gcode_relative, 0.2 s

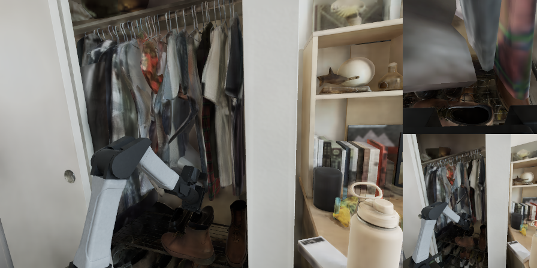R 475 57 14, 73 25 -64, 25 -96 -9, 27. Camera -111 -440 492, 79 59 -18, 59 -80 -6

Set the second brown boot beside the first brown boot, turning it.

G91 G1 X-1.7 Y4.3 Z-1.4 A1.5 B1.3 C-7.8 S27.3
